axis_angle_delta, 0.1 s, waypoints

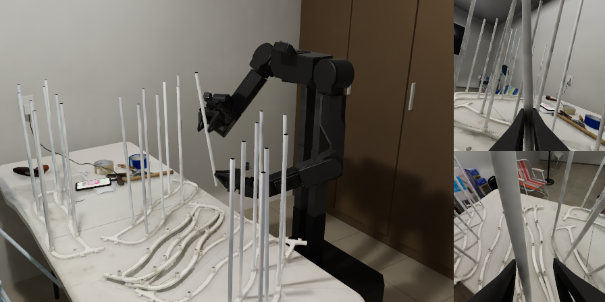R 467 -12 372, 77 45 -46, 49 -87 -4, 42. L 407 -15 169, 75 -52 40, -64 -73 24, 10. Camera 1376 1486 921, -53 -78 -34, -83 56 0

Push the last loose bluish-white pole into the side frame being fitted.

right position: 0.2 0.2 -0.1; rotation: -0.06 -0.46 -0.88 0.6; gripper: 4.2
left position: 0.2 -0.6 0.2; rotation: 0.61 0.78 -0.13 0.4; gripper: 0.0
